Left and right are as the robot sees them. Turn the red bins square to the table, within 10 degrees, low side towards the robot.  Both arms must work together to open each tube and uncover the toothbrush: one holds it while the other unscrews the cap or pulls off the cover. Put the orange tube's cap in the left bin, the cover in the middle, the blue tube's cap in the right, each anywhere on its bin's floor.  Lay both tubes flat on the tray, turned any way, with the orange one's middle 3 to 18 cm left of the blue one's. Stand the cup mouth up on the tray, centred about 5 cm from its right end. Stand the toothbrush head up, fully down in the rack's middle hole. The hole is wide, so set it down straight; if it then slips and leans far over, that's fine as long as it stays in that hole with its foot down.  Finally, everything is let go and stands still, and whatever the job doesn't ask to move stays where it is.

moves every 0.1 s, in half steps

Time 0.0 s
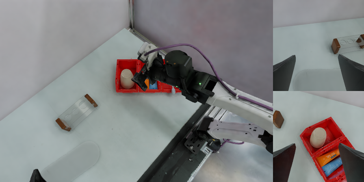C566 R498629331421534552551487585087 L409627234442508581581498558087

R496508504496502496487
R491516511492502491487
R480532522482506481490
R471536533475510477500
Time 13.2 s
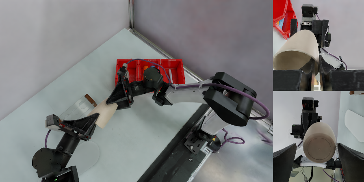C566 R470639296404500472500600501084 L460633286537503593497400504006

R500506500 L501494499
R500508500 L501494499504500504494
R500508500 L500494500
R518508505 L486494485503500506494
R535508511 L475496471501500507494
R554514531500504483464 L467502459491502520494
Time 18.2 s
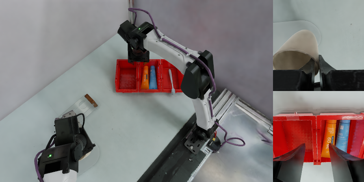C566 R499663362501592539600499500048 L445661261481594529586502551006

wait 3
R497512497 L500506500497498500494
R497522497 L500514497493498498494
R496546493 L499532493485498495494
R492564491 L499548490478498494494
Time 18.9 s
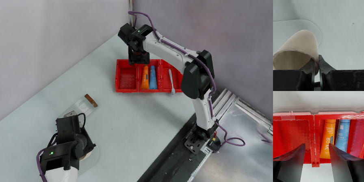C566 R500668360503593536600497500048 L445665261482595525586503551006

R489564497 L497542491480498494494
R483552505505502509500 L497528497489498497494
R481530515510502510500 L497508506
R484520515510502510500 L497502508
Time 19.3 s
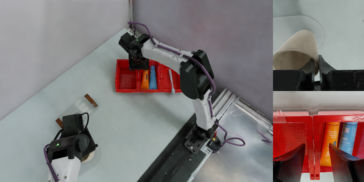C566 R500676359503593535600496501048 L446671259484597517586506551006

R487512512508502509500 L497506508
R491506508505502506500 L496508507
R491498508505502506500 L496508507
R493496507504502504500 L496508507
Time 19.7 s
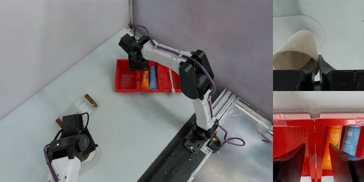C566 R500678360502593537600497501048 L446671259484597517586506551006

R494498505503502506460 L496508507
R493496504503502506460 L496508507
R494498503503502506463 L496508507
R499498501503502503478 L498508507
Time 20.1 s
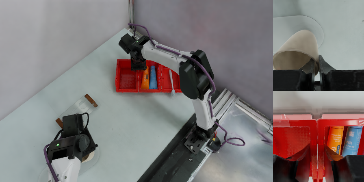C566 R499678360501593537600498500023 L446671259483597517586506551006

R499498501503502503477 L498508507
R499498501501502501477 L498506507
L498506507503500500524
L498506507503500500524
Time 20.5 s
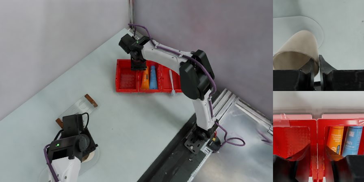C566 R499678360501593538600499500023 L446671259483597518586505551018

L498506507501500499522
hold
hold
L500494500
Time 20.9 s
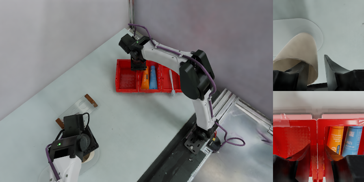C566 R499678360501593538600499500023 L445673260483597518586505551029

L500492500
R499494501 L500492500
R499488501 L500492500
R497478500501498501490 L499492501
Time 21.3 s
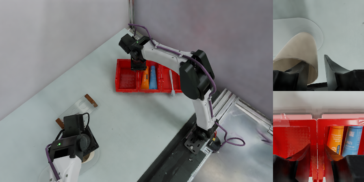C566 R499678360501592538600499499023 L446673260484597517586505551029

R496470498501494501490 L499492501
R490462490500480500490 L499486501
R486454480500468500490 L500480497
R481454471500454500490 L504460493
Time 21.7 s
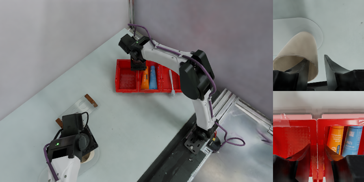C566 R499678359501593538600499502023 L445671260484597518586505551029

R478454463501440501490 L507444490500500503500
R479454457501434501490 L520430475511500512500
R483454456503432503490 L532424461521500519500
R483454461503430503490 L534430454525498523500
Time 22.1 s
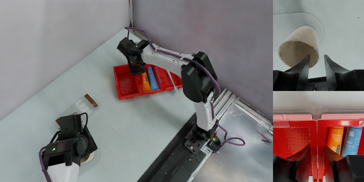C566 R497678353493593535597498524023 L447663257481596521586506550029

R484454463504430504490 L531440463526498522500
R484454466504430507490 L513466485521496516500
R485456464504430507490 L502494496511494512500
R487458466504428507490 L499506499504494507500
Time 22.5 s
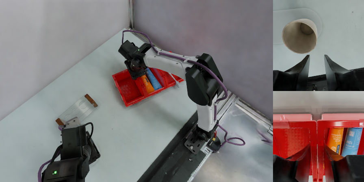C566 R497678349486594531590499544023 L450656254476593529586507550029

R487460469505428509490 L500506500503496506500
R487470474507434510490 L501506499503496506500
R486482477507442510490 L501506499503498506500
R483486485507454510490 L503506497
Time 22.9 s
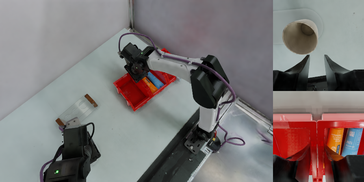C566 R498678345479594526577500564023 L450657254474592529585508551029

R482490492505464509490
R482490495504472507490 L501492501
R485490495503476506490 L499490501
R486490494503478506514 L500492500
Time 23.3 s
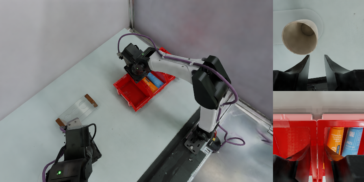C566 R497678345476593526573500568023 L450657254472591530585509552029

R486490494503478503514
R486490494503478503514
R489488491501480504500
R492490494500484503500
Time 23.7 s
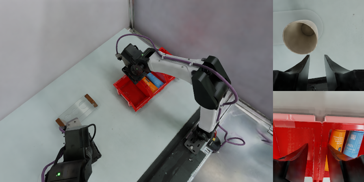C566 R496678344473593526569500573036 L450656254472591531585509552029

R496490496500490503500
R500492497
R501474499
R501456499
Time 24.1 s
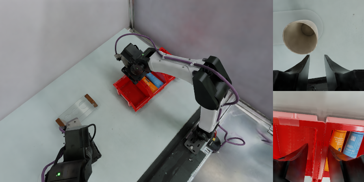C566 R496677344471593525566500575037 L450656254472591531585509552029

R506430500506502495500
R508408506512504489500
R513404507516506485500
R541434514516508479500
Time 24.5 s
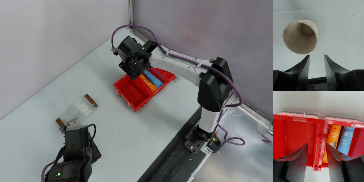C566 R494664345470591529565497576037 L450656254472591531585509552029

R567468519515510475500
R583494524513510473500
R580502526511510476500
R576508528510512479500
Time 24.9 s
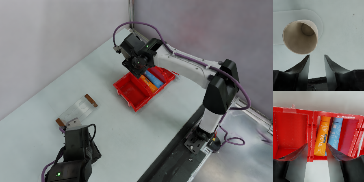C566 R500660346476591535565488575037 L450656254472591531585509552029

R559508524508510482500
R550510521507510485500
R540508520506508486500
R543508520506508489500
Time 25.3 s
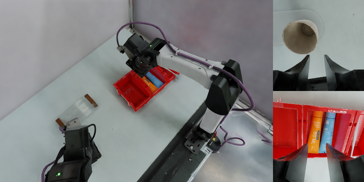C566 R505661348481591537564483575037 L450656254472591531585509552029

R540506522506510489500
R540506522507510490500
R538504522507510490500
R532506519506508492500
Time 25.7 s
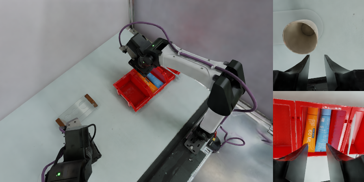C566 R508661349483591539564481574037 L450656254472591530585509552029

R525504518506508492500
R521504516504508493500
R519506515504508493500
R517506515504508493500
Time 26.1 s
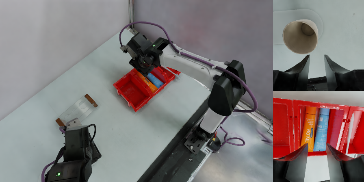C566 R509661349484590539564480574037 L450656254472591530585509552029

R518506513503510494500
R515506513503508494500
R512506510503508497500
R507506504
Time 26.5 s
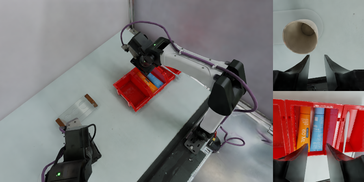C566 R511661351487590542566476572037 L450656254472591530585509552029

R503506500
hold
R496502498
R496502498
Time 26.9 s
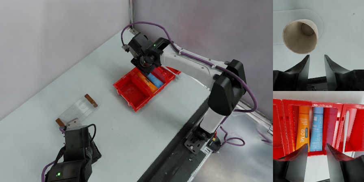C566 R511661351487590542566476571037 L450656254472591530585509552029

hold
hold
hold
R498526504503502497500
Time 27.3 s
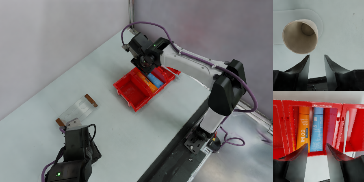C566 R511661351487590542567476570037 L450656254472591530585509552029

R498552513507504496500
R501578521509506495500
R498586530509506495500
R492580535510506496500
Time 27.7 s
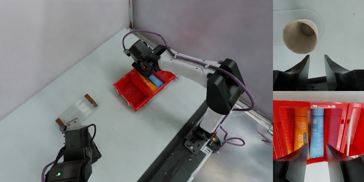C566 R512671352491589545568473568037 L450656254472591530585509552029

R492570535509504497500
R493556534507504499500
R496546531506502500500
R499540528
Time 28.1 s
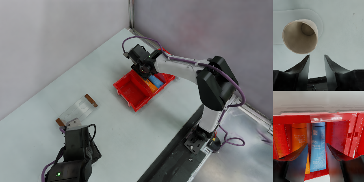C566 R511679356491588547569471566037 L450657254472591530585509552029

R504538521
R504532516
R502530514
R504530513
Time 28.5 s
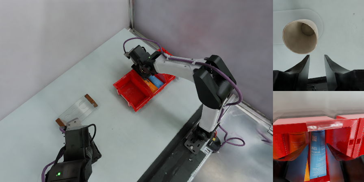C566 R511682358491587548570471565037 L450657254472591530585509552029

R504532513
R505534511
R505530509499496496500
R505526506497496494500
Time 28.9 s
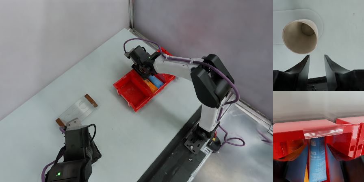C566 R511684359491587549571471564037 L450657254472591530585509552029

R506522503497496494500
R504520502497496494500
R504518502497496494500
R504518502497496494500
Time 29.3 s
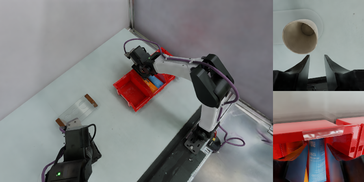C566 R511685360491587549571471564037 L450657254472591530585509552029

R504516502496496496500
R501514499
R500508497
R502504496
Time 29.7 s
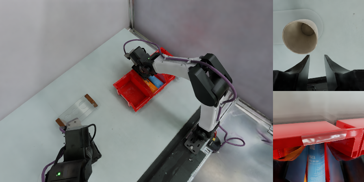C566 R512686360492587549569470565037 L450657254472591530585509552029

R502504496
R499502496
R499502496
R499500496
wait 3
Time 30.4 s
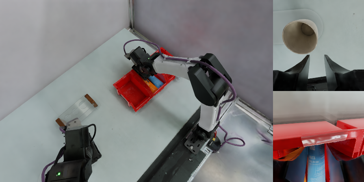C566 R512687360492587549569470566037 L450657254472591530585509552029

R500498497499500499463
R500498497500500500463
R503496500501500499472
R503496500501502499473
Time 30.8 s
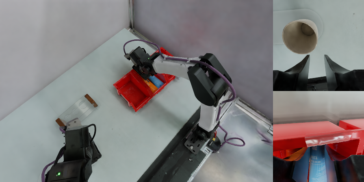C566 R511687359491588547569471566027 L450657254472591530585509552029

R503496500501502499473
R503496500501502499473
R501490501
R497484500
R490454495
R482428492
R480426497
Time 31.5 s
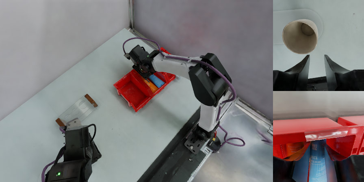C566 R512684358494589544568471567027 L450657254472591530585509552029

R472410494508502506490
R472400488508502506490
R471382486510502507490
R472388491512504510490
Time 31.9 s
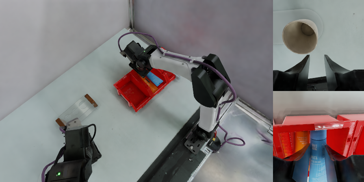C566 R508675356495590543567471569027 L450657254472591530585509552029

R470394477505506520490
R464400462499508528490
R459406456496510534490
R445414442490510545490 L500496503506498495526
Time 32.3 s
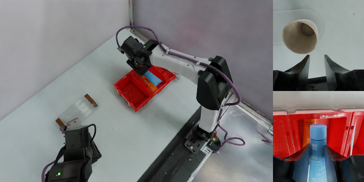C566 R505666351491591540571477567027 L450657254473591530585508552033

R437424430486510552490 L501494504509498489526
R431432425481512559490 L503488506518496478519
R427438420477512563490 L503478511529494470500
R429446416476512564490 L500466514538492461500
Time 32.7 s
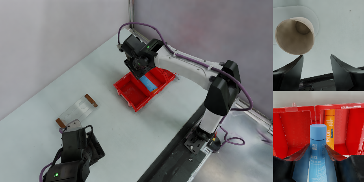C566 R499660341475592531577499564027 L451659253482593532585499552055

R424450417474512566490 L501452518546492459500
R416448420476512567490 L508444526551492458500
R410442423475512570490 L512446527552494456500
R409438424477512572490 L513446529551494455500
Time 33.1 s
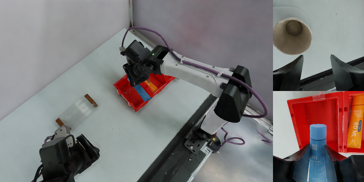C566 R492659328458588521579524556027 L451656253497588547579474555055

R409434424477512574490 L512446530551494455500
R409430424477512574490 L510442531551496455500
R407424425477512577490 L510438531552496456500
R406420427477510577490 L512436530554496455500
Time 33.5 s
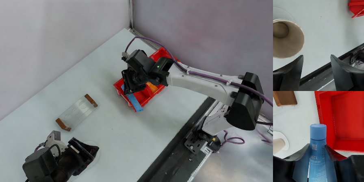C566 R485657316440579514575549545027 L452654255512578561568449552055

R406416427477510577490 L512432530554496455500
R407412428475510579490 L511430529555496456500
R407408428477510580490 L509426530555496456500
R410404428475510581490 L509424527556496458500
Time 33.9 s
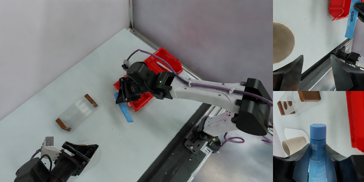C566 R476656305425565509564569532027 L454652257524563574551427545055

R411398427475512581490 L508420526556498458500
R414392430476512583490 L506418524556498461500
R421386437478512581490 L504418524553498463500
R436388456485510572490 L502422520547500472500
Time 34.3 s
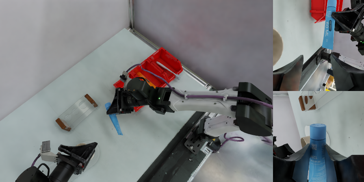C566 R467654292412548505548586519027 L455649260531544584532412534055

R443390469487512568490 L501422518544500477500
R451398475488510561490 L498426516542500483500
R458414473490508553490 L498436513536500485500
R465428475492506546490 L498442510533500488500
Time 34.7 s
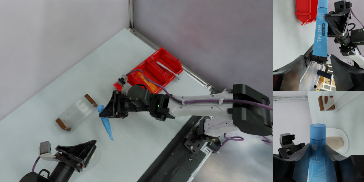C566 R461648288406533507533593512027 L456644262534529589521405523055

R472434479493506542490 L497450508527500491500
R479436484495506538490 L496458504523500492500
R482436487496504537490 L497466508520500495500
R483438485496504537490 L500472511517502495500
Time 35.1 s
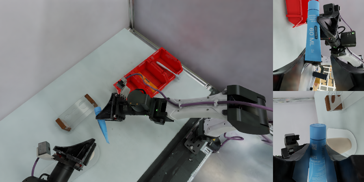C566 R459646286404527508527596508027 L456641263534521592516403516055

R484442483495502535490 L501476516517502495500
R485444481496502534490 L500476514517500495500
R489444486496502531490 L503476509514502498500
R492442491499502528490 L504476504513502499500
